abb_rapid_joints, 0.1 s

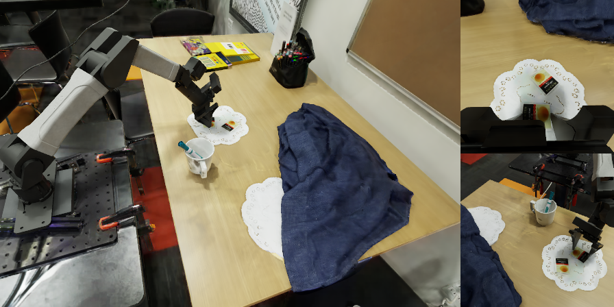R joints 33 152 114 -20 28 37, 518 264 17, 65 -15 -75, -22 -98 0, 60. Camera 264 -476 650, 31 62 -72, 93 -37 9
MoveAbsJ [32.6,152.2,114.1,-20.1,28.4,36.8], vmax, fine, tool0;
g_MoveTo 59.6;

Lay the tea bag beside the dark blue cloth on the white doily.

MoveAbsJ [32.6,151.9,114.0,-19.6,28.4,36.7], vmax, fine, tool0;
g_MoveTo 73.5;
